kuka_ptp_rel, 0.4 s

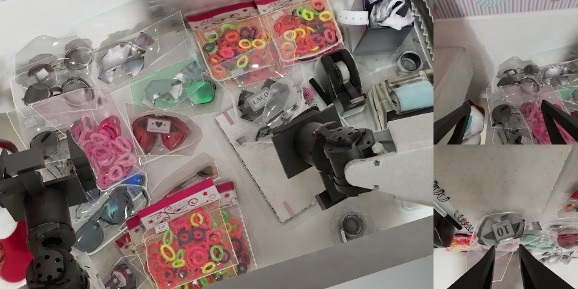R joints -32 -56 77 128 84 19 63, 387 -104 88, 49 15 -86, -21 98 5, 31. L joints -29 -9 9 -126 -11 25 15, 452 254 145, 94 1 -34, -1 -100 -4, 89. Camera 163 75 982, 25 -8 -96, -29 -96 0

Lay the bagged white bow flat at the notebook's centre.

R: PTP_REL {A1 1.07, A2 -2.15, A3 -2.22, A4 -0.79, A5 -2.63, A6 -4.47, A7 -6.34}
R: GRIP(89.5)
